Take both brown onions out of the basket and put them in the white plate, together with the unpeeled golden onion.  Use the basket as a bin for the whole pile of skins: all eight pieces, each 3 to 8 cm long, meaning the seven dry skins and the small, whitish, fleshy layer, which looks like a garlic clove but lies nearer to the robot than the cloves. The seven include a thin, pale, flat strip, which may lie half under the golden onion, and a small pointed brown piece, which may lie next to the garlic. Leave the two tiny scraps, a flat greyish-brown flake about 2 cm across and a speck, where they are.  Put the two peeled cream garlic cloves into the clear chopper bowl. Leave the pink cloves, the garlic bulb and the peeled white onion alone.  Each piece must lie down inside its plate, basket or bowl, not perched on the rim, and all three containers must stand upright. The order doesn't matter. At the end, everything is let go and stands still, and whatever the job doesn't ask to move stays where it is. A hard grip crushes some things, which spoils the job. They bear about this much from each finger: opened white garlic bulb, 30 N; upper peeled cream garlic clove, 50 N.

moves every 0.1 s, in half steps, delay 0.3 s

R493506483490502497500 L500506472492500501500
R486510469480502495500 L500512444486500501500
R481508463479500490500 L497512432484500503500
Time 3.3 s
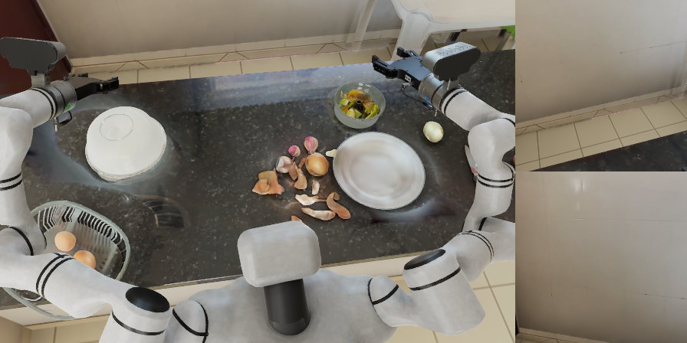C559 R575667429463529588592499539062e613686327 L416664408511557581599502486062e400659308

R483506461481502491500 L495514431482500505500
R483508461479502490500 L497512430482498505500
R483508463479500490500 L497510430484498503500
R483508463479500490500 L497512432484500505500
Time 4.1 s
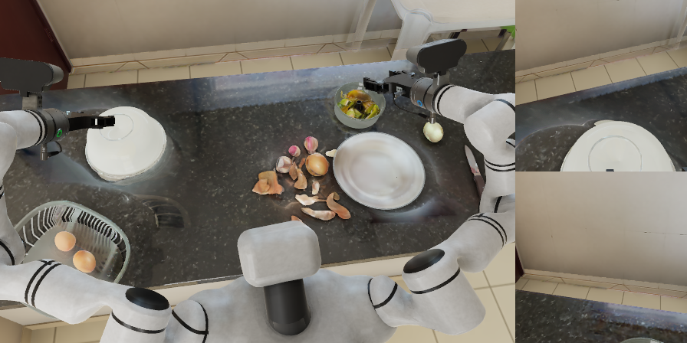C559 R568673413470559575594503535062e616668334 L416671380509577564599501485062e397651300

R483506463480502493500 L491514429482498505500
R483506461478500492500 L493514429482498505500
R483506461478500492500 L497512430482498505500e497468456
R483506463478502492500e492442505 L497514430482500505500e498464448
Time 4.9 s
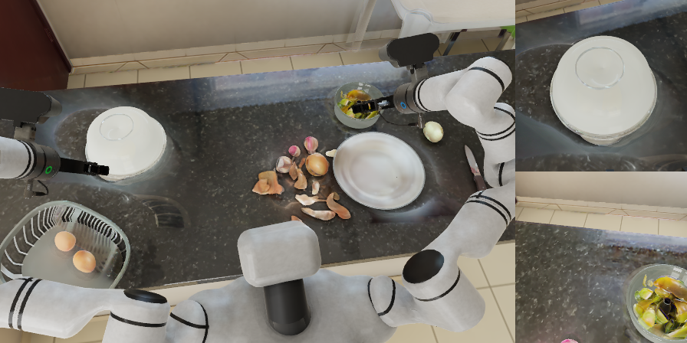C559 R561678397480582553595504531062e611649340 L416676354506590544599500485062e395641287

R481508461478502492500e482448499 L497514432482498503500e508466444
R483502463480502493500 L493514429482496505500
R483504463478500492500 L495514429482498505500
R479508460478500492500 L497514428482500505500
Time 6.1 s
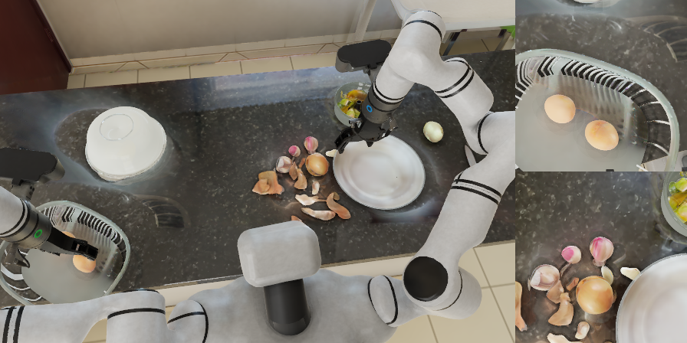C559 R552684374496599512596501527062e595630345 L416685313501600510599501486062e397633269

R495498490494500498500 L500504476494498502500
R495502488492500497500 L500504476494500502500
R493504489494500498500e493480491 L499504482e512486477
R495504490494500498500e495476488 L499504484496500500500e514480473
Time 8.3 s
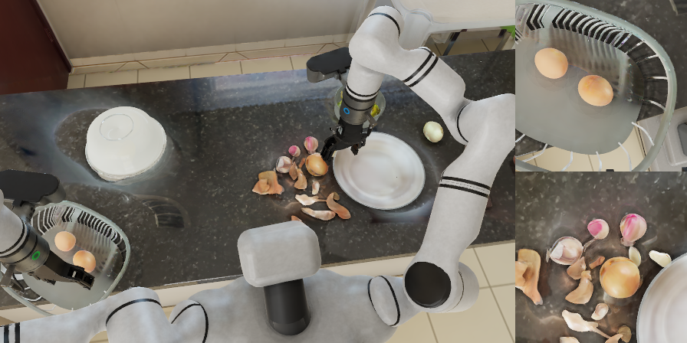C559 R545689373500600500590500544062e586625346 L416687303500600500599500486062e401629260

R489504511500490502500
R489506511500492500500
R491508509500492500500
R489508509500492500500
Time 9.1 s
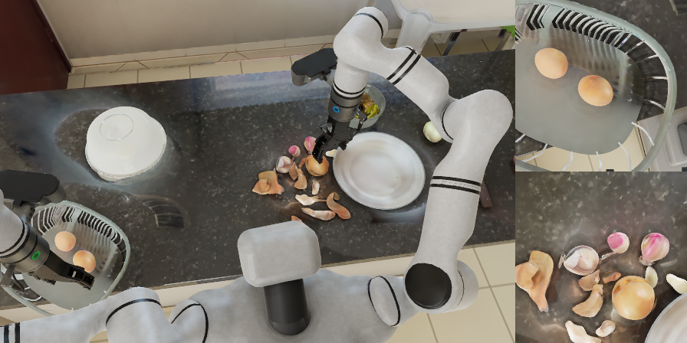C559 R541693378500600500583500556062e581626348 L416687303500600500599500486062e401629260

R500500502
hold
hold
hold
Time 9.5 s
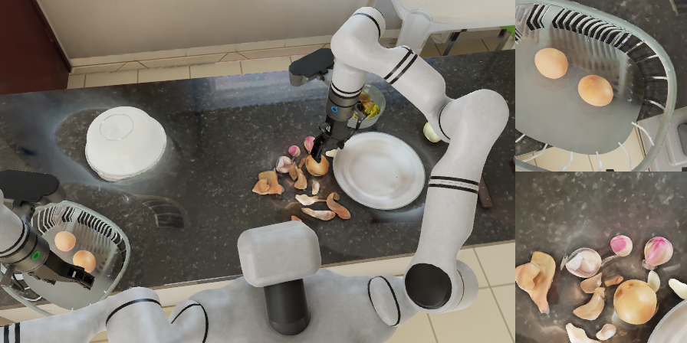C559 R541693378500600500583500556062e580627349 L416687303500600500599500486062e401629260

hold
R491520515
R482540531
R480554529
R485560521
R493564512
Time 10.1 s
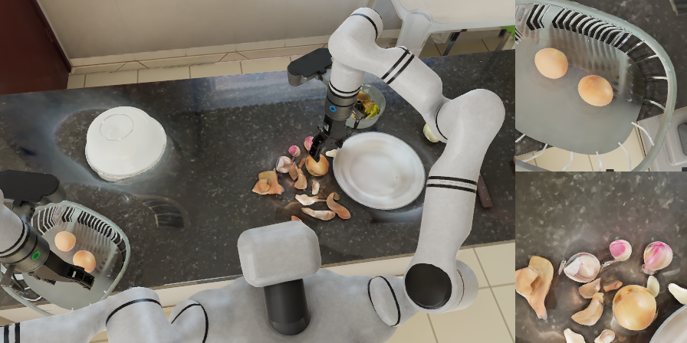C559 R539697381500600500583500557062e579629350 L416687303500600500599500486062e401629260

R498566504
R500556498
R502546498
R502532498
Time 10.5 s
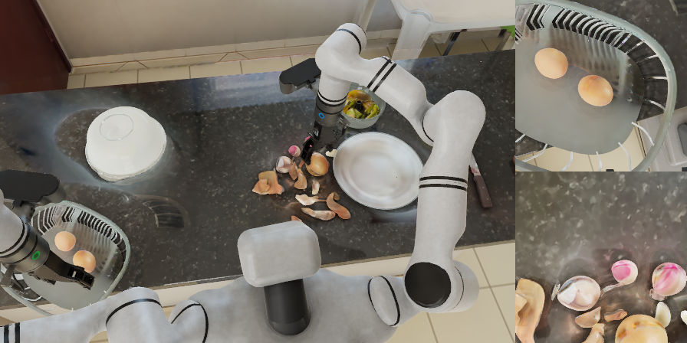C559 R537710384500600500583500556062e578635352 L416687303500600500599500486062e401629260

R502524498
R500516500
R502514500
R500508500500500500495
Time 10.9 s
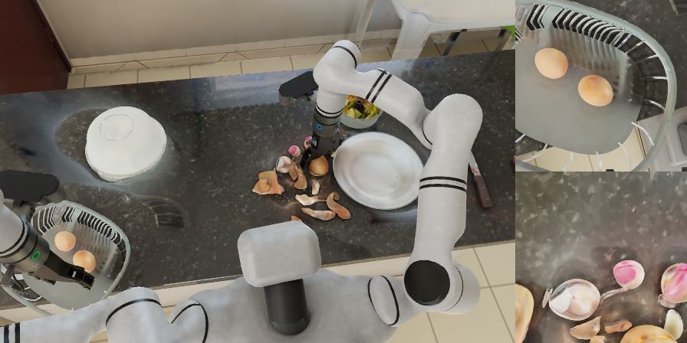C559 R537715384500600500583500557062e579638353 L416687303500600500599500486062e401629260

R500504498500500500495
R500500498500500500460
R502500500500500500460
R502500500500500500460
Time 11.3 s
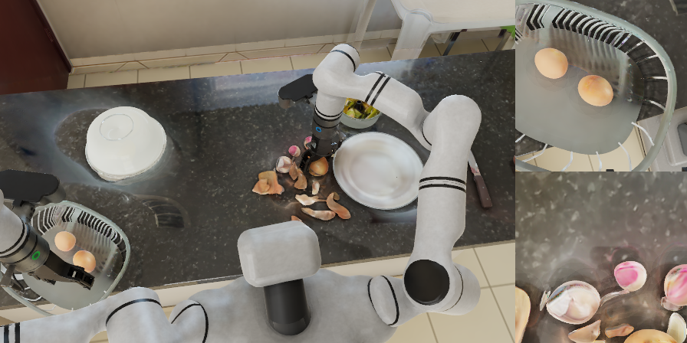C559 R537717384500600500582500557058e579639353 L416687303500600500599500486062e401629260

R502500500500500500460
R502500500500500500460
hold
R500484500
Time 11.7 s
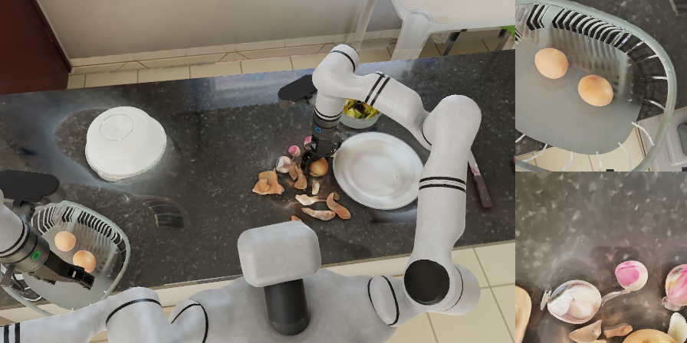C559 R537717384500600500582500557053e579638353 L416687303500600500599500486062e401629260

R500470500
R496428502
R496396502
R494426502
R494472500
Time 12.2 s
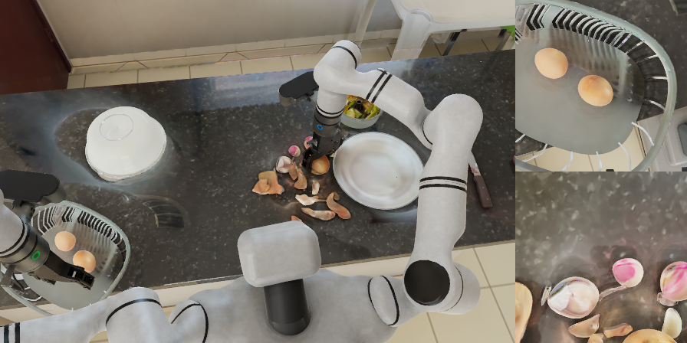C559 R538708384501600499582500557053e578635352 L416687303500600500599500486062e401629260

R498496498
R498498500
hold
hold
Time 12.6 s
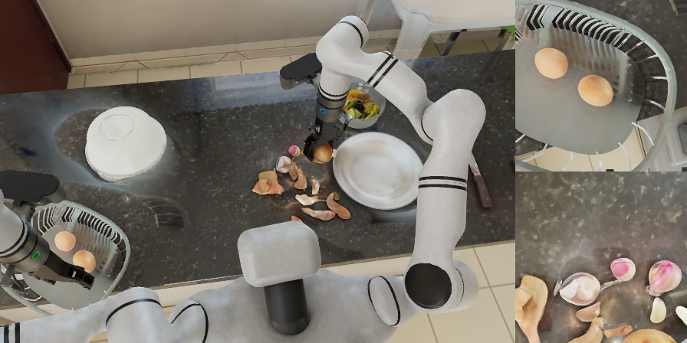C559 R537702384500600500582500557053e577631351 L416687303500600500599500486062e401629260

R526498502
R554498502
R572498503
R570498501
R570500503
R570500503
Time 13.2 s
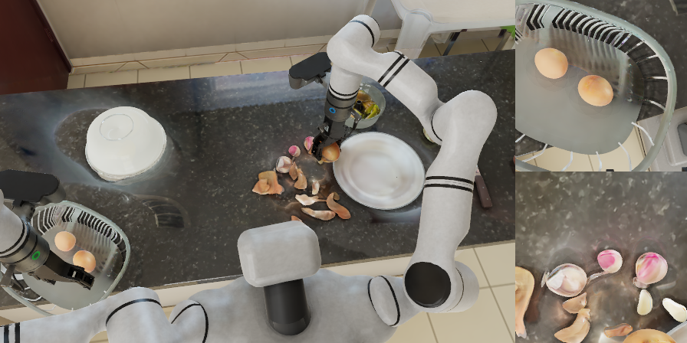C559 R547701384501600500582499557053e584631349 L416687303500600500599500486062e401629260

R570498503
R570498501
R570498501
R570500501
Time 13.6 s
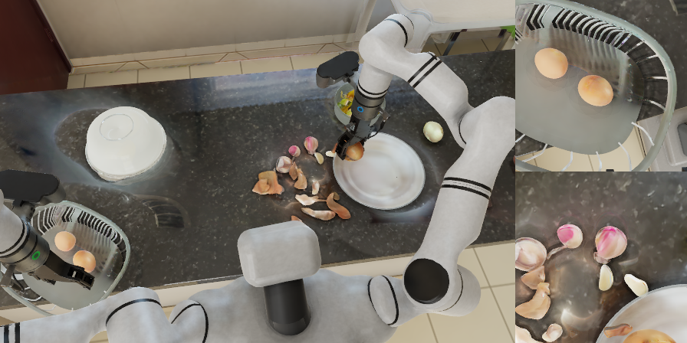C559 R559701385500600500582500557053e592631346 L416687303500600500599500486062e401629260

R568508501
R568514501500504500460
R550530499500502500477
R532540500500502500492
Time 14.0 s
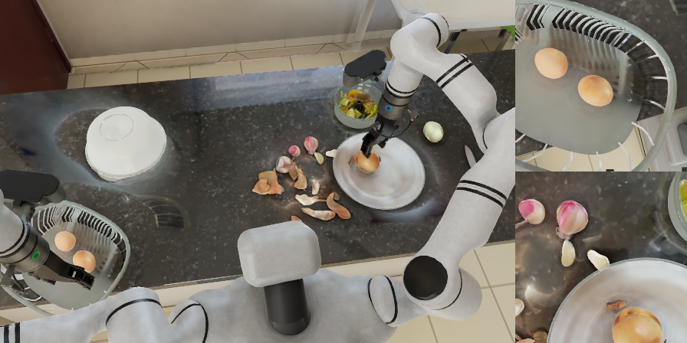C559 R572701385500600500582500557023e600631342 L416687303500600500599500486062e401629260

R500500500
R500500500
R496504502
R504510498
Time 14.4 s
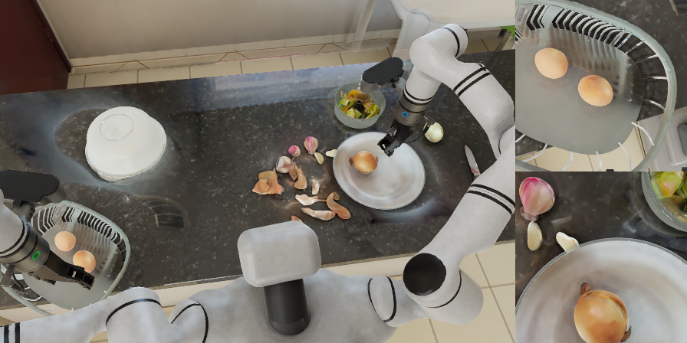C559 R579705385501600500583499556000e605632340 L416687303500600500599500486062e401629260

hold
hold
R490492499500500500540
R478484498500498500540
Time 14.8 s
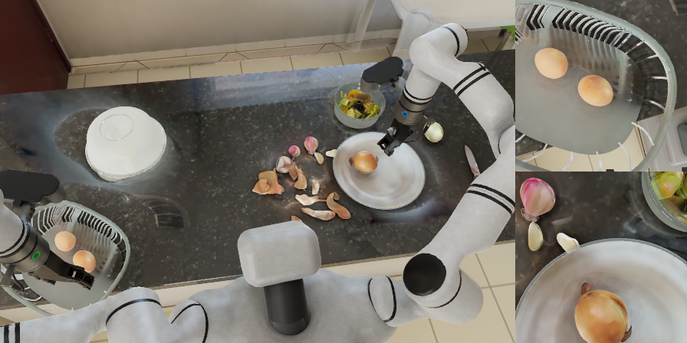C559 R578705385500600500583500556004e604632340 L416687303500600500599500486062e401629260

R464480499500498502540
R456482501500500502534
R456492501500498500521
R460502499500498500510
R474514498
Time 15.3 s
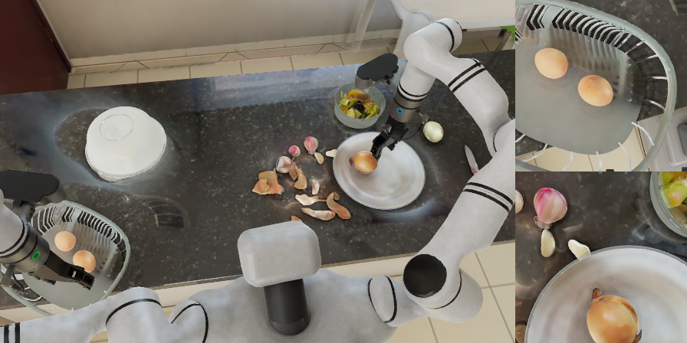C559 R573702385500600500583500556052e602631342 L416687303500600500599500486062e401629260

R484522499
R494532500
R500540498
R502542498
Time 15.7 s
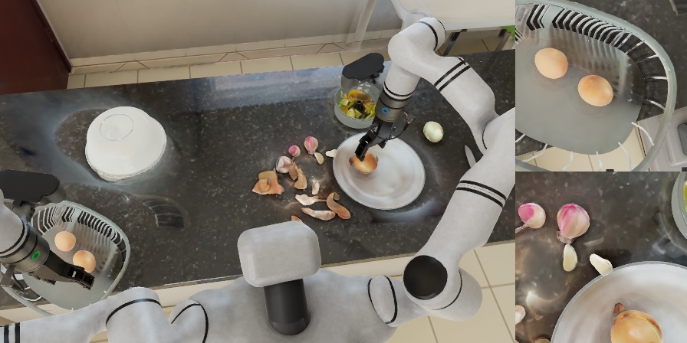C559 R567704385499600501582500557061e599632344 L416687303500600500599500486062e401629260

R502542498
R502536498
R500532498
R500522498
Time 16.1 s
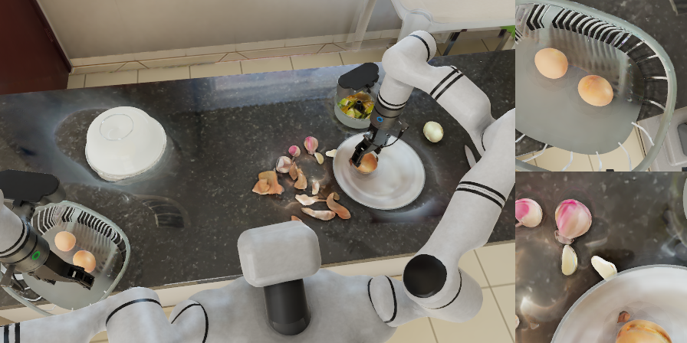C559 R567712385500600501582500557061e600635344 L416687303500600500599500486062e401629260

R500516498
R502508500500500500496
R502506498
R500502498498500500460
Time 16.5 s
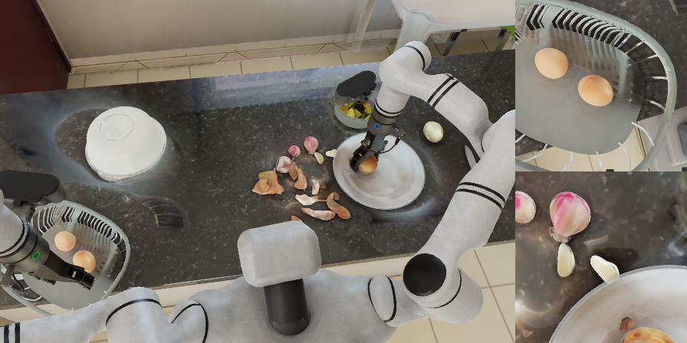C559 R567716385500600500582500557061e601637344 L416687303500600500599500486062e401629260

R500500500500500500460
R500500500500500500460
R500500500500500500460
R500500500500500500460
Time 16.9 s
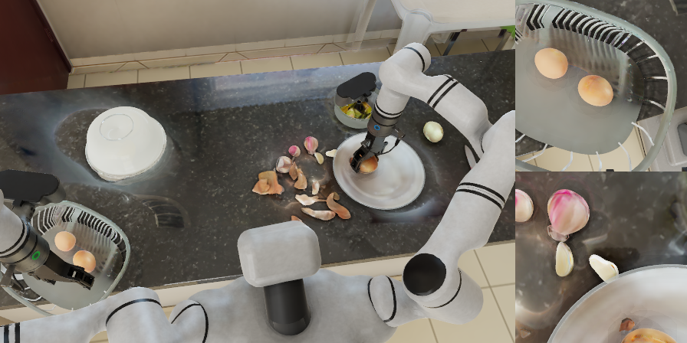C559 R567716385500600500583500556053e601637344 L416687303500600500599500486062e401629260

hold
R500488500
R500478500
R498468502
R498468502
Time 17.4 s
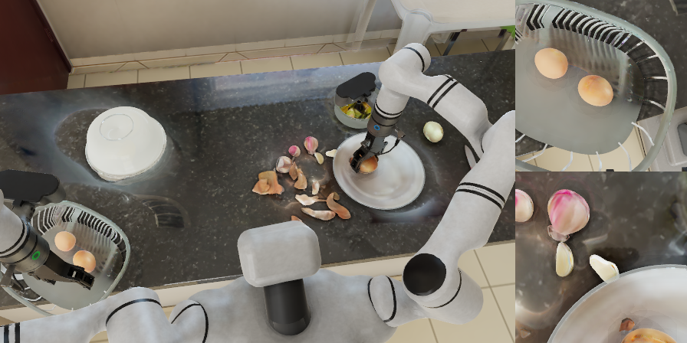C559 R567716385500600500582500557053e601637344 L416687303500600500599500486062e401629260

R498478502
R500492502
Re500508504
hold
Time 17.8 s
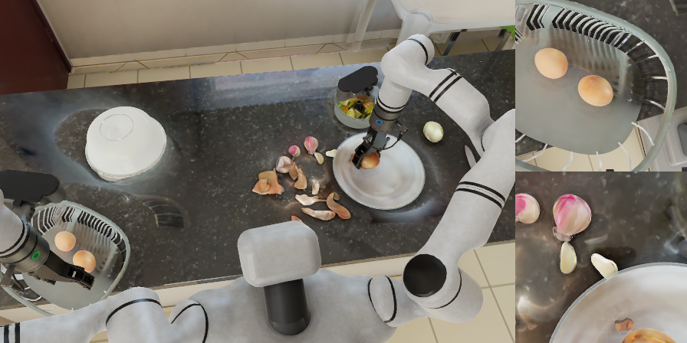C559 R567711385500600500583500556053e600635344 L416687303500600500599500486062e401629260

hold
hold
hold
hold
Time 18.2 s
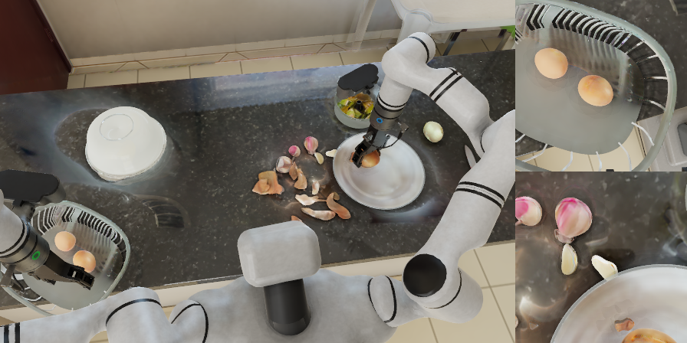C559 R567711385500600500582500557053e600636344 L416687303500600500599500486062e401629260

R522498502
R546500501
R538500501
R534502500
R534502500
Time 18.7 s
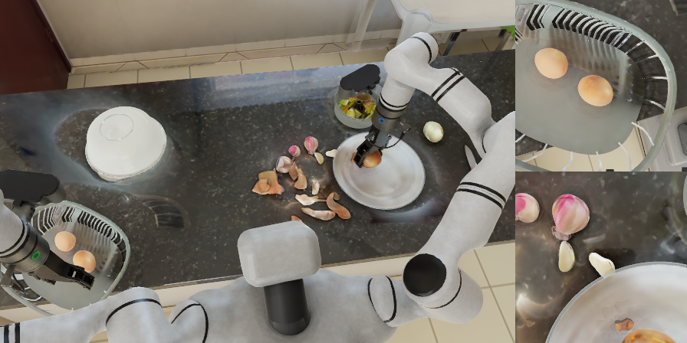C559 R572710385500600500582500557053e602636343 L416687303500600500599500486062e401629260

R538502499
R522500500
R512508501
R508514501
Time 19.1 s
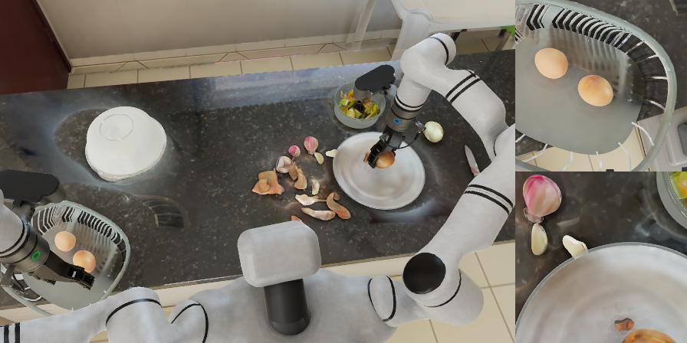C559 R577711385500600500582500557053e605636341 L416687303500600500599500486062e401629260

R508516499
R508516499
R508516501
R508516501
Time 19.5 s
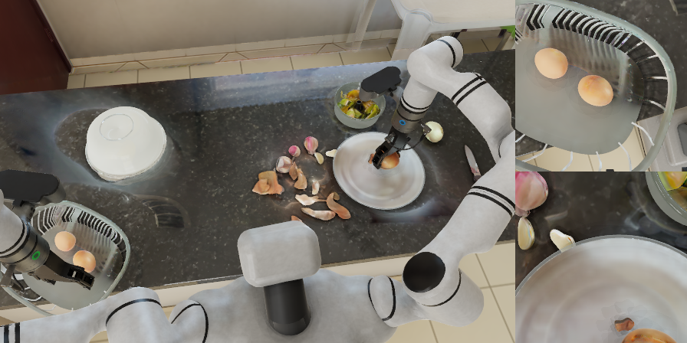C559 R579713385500600500583500556053e607636340 L416687303500600500599500486062e401629260

R506514498
R502506498498500498514
R502502498498500498509
R500500500500498500508
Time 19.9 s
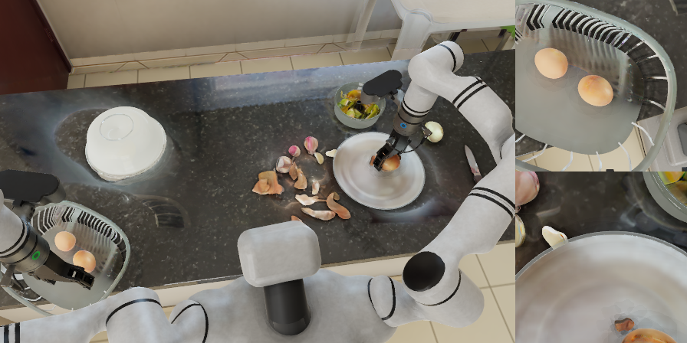C559 R581715385500600500583500556053e608637340 L416687303500600500599500486062e401629260

hold
hold
hold
hold
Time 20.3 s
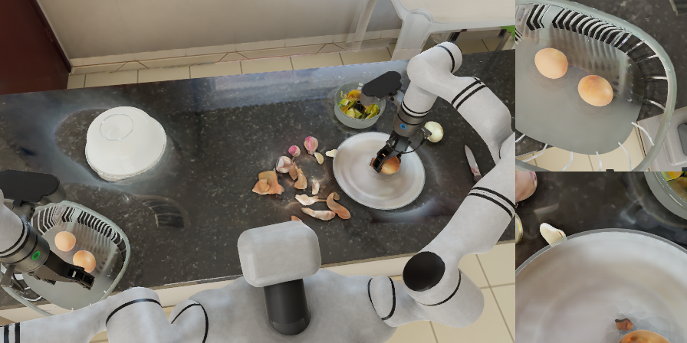C559 R581716385500600500582500557061e608637340 L416687303500600500599500486062e401629260

R498460500
R496420500
R474414506502502500500
R458432505502504500500
R442462504
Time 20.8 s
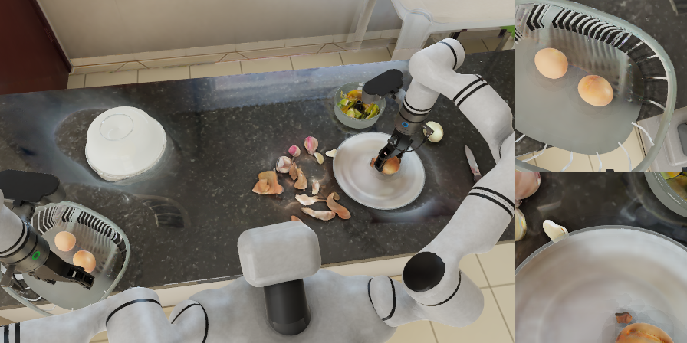C559 R581709385500600499582500557061e606635340 L416687303500600500599500486062e401629260

R436484504500502500500
R434498501500502500460
R434500501500502500460
R434502501500502500470
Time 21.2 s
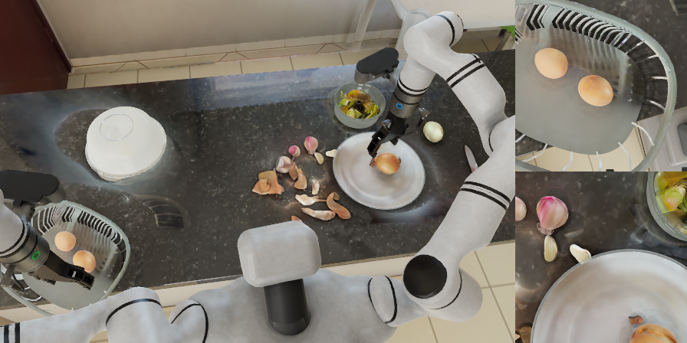C559 R571700386500600500584500554061e599631343 L416687303500600500599500486062e401629260

R434500503500502500490
R440500502
R448502502
R458502501500502500500
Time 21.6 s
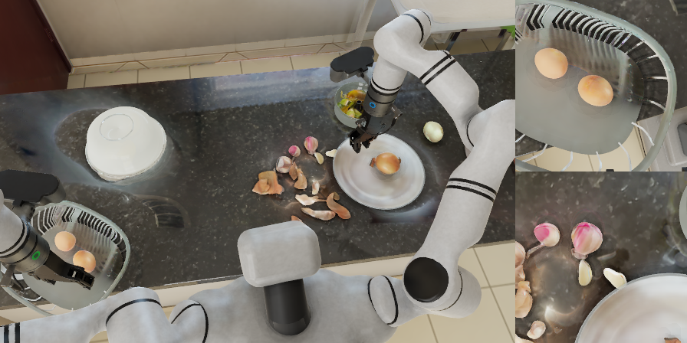C559 R558700386500600500586500552021e591631347 L416687303500600500599500486062e401629260

R476500500
R480500501
R480500501
R480502501
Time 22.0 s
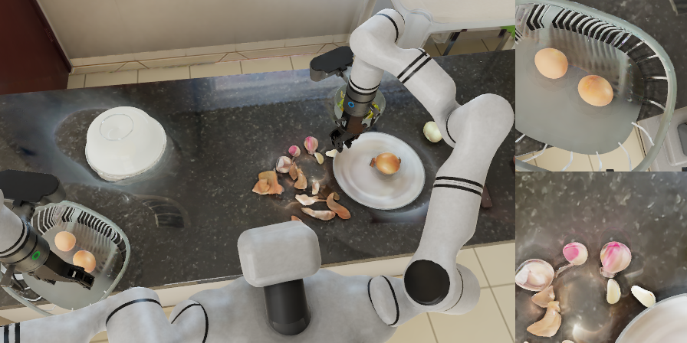C559 R550700386500600500586500551021e585631349 L416687303500600500599500486062e401629260

R484502501
R484500503
R482500503500502498500
R484500501
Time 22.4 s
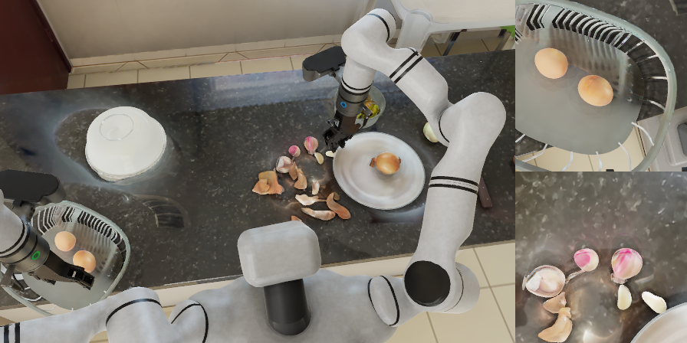C559 R547700386500600500586500551021e582631350 L416687303500600500599500486062e401629260

R488500499
R494500500
hold
hold
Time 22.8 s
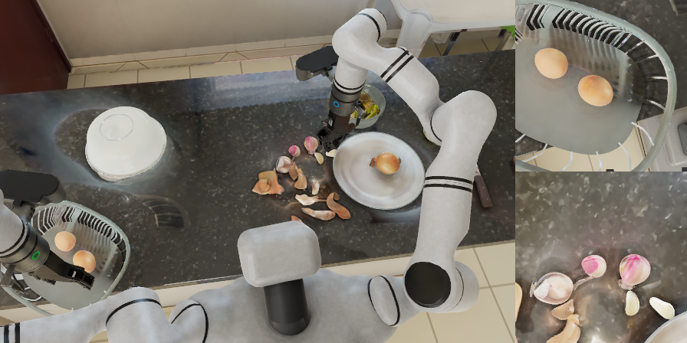C559 R543700386500600500587500550021e579632351 L416687303500600500599500486062e401629260

hold
R493518516
R484534531
R480548531500502500500
R482552523
R491558509
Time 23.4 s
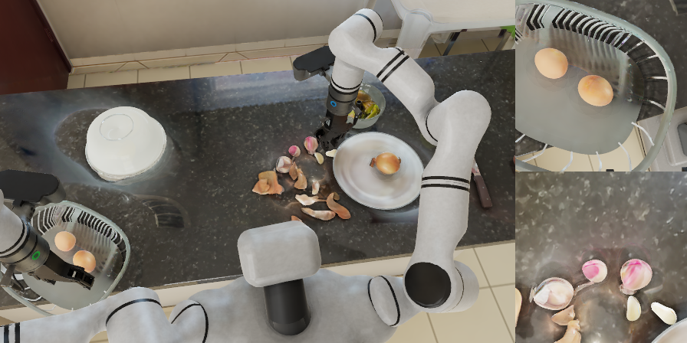C559 R542703390501600500587499550021e577633352 L416687303500600500599500486062e401629260

R500562502
R502554498
R502544498
R500532500
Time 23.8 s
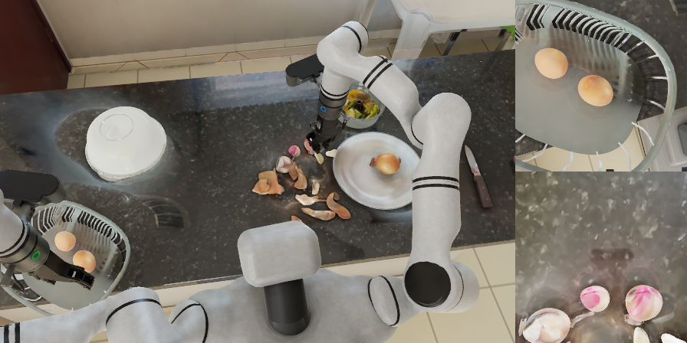C559 R540715392500600500587499549021e575639354 L416687303500600500599500486062e401629260

R502526500
R502518500
R502514498
R500508498
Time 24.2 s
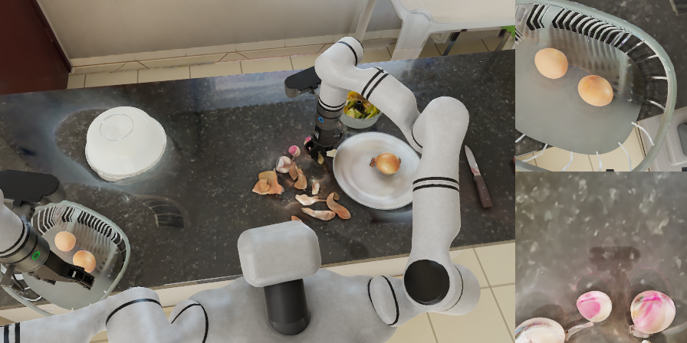C559 R540721393500600500587500549021e576642355 L416687303500600500599500486062e401629260

R500504498
R500502500500500500479
R500504500500500500479
R500504500500500500486
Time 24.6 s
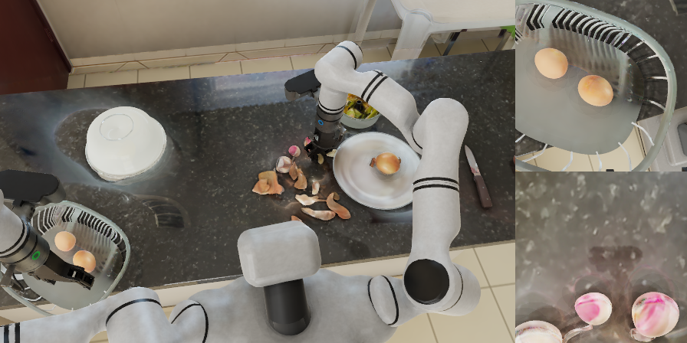C559 R540722392500600500587500549018e577643355 L416687303500600500599500486062e401629260

R502502500500500500486
R502488500500502500486
R500472500
R500428502
R496392502
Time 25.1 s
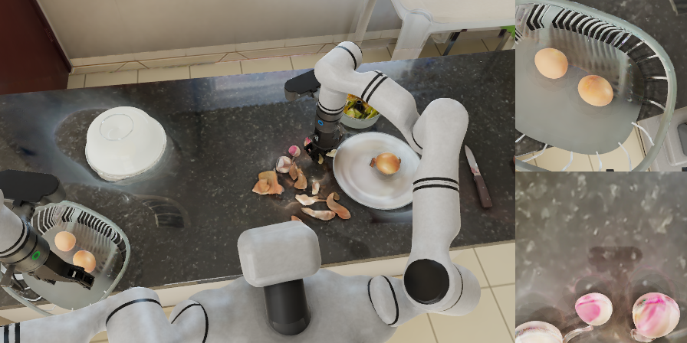C559 R540722392501600500587500549015e576642354 L416687303500600500599500486062e401629260

R494424504
R494472502
hold
hold
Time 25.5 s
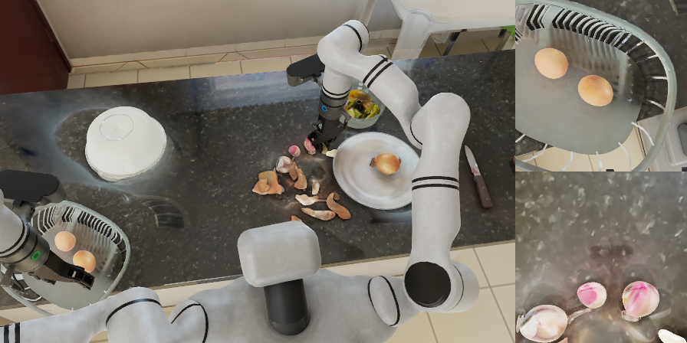C559 R540707393500600500588499548015e574637353 L416687303500600500599500486062e401629260

hold
R517484517502502500490
R534470532504506500490
R547476545510514501490
R549488548512518501490
R553496550514520501490
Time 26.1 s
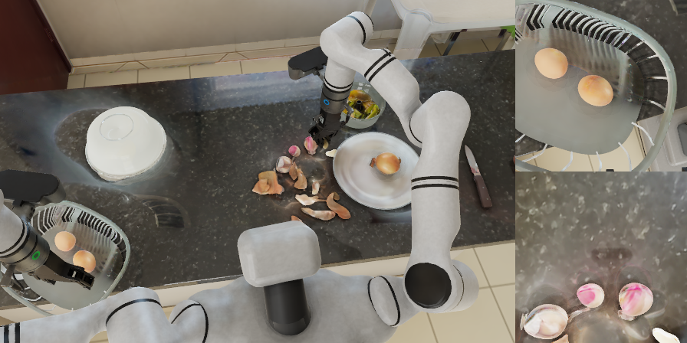C559 R543704395500600501588499547015e574635353 L416687303500600500599500486062e401629260

R553498550514520501490
R555500550514518503490
R555500550512518503490
R557500550512520503490
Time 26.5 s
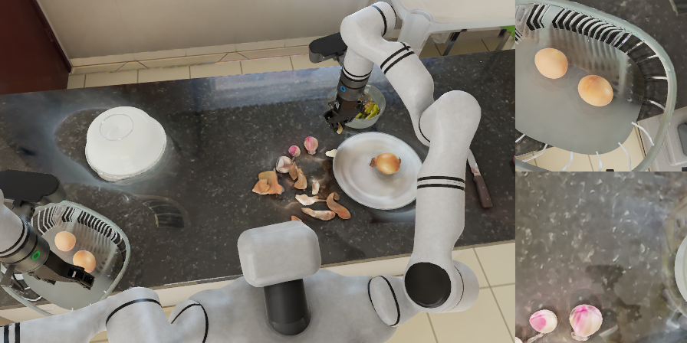C559 R554703406500599512594496534015e578634352 L416687303500600500599500486062e401629260

R553500550514520503490
R534500528508512501490
R528506524506510500490
R528510528508510503490
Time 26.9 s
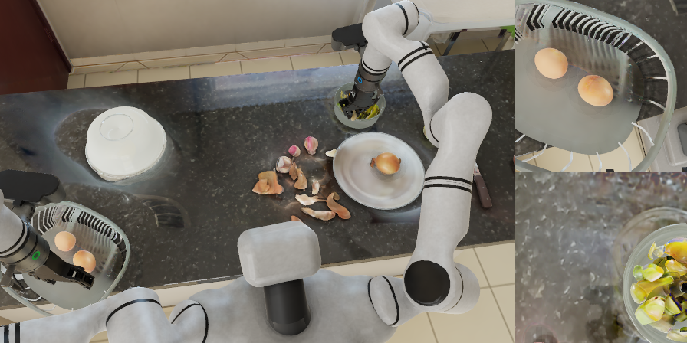C559 R564703416500598520597495522015e582635352 L416687303500600500599500486062e401629260

R532512530508510503490
R521506515504506500490
R509512509
R504520506
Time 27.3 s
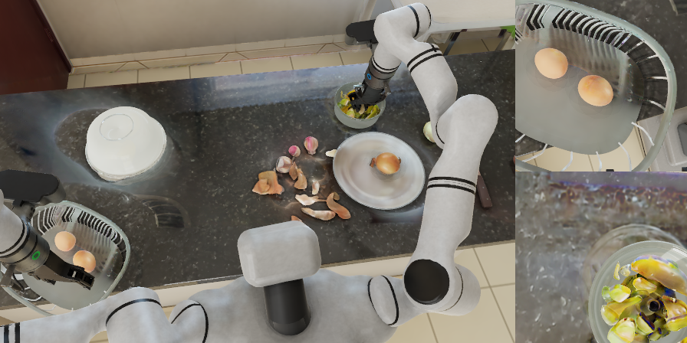C559 R569704421500597524599496516015e584636352 L416687303500600500599500486062e401629260

R506524504
R504520504
R504518504
R504516502
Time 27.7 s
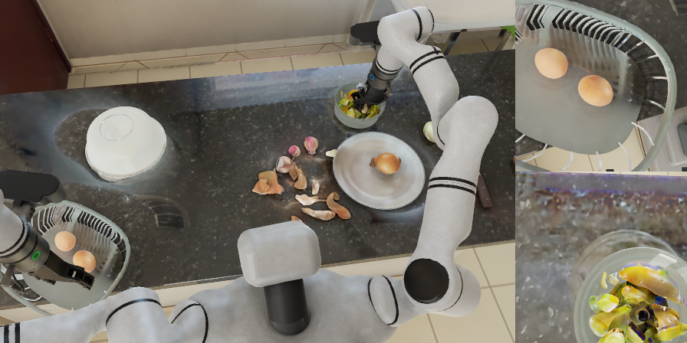C559 R569707422500597525599496516015e585637352 L416687303500600500599500486062e401629260

R506516502
R504514502
R502508502
hold
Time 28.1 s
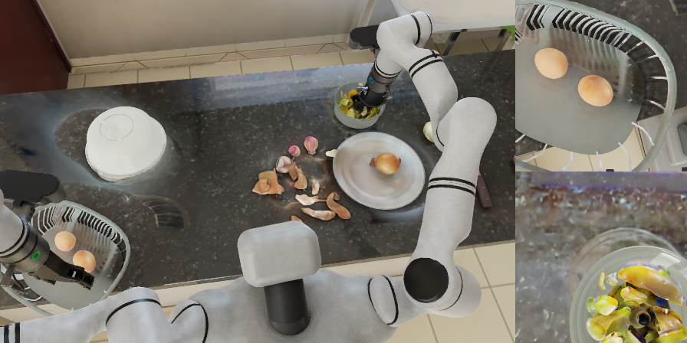C559 R570710422501597525599495516015e585639352 L416687303500600500599500486062e401629260

hold
hold
hold
hold
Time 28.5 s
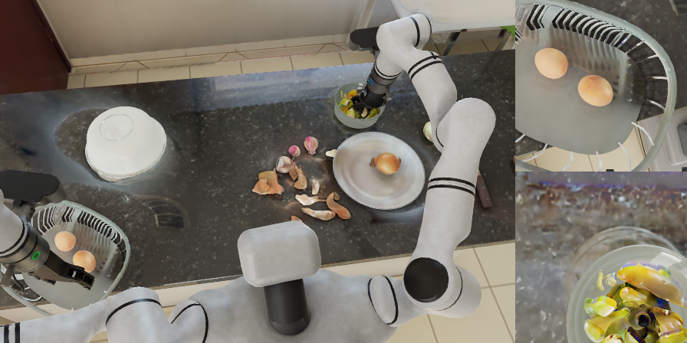C559 R570711423501597525599495515015e585639352 L416687303500600500599500486062e401629260

R500500500500500500514 L499502508500490500500
R500498500500500500511 L497506514500480500500
R495470490500500500509 L495506514498478500500
R489442481 L495506512498480500500e514478495
R487436483502498502500 L495506510500484500500e515478493
R485458479500484498500 L495506510500480500500
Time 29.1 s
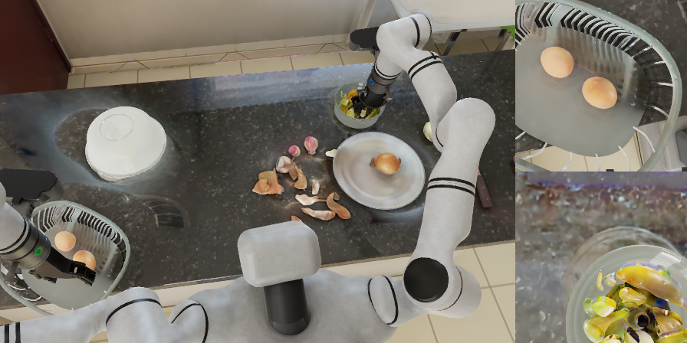C559 R570709422501597524599495515024e585638352 L415688305500600500600500497062e402627260

R484476473496470494500 L495508512500474500500
R478486470494466496500 L495508516500474500500
R478490470494466496500 L493508514498476500500
R480494469492466495507 L493506516498476502500
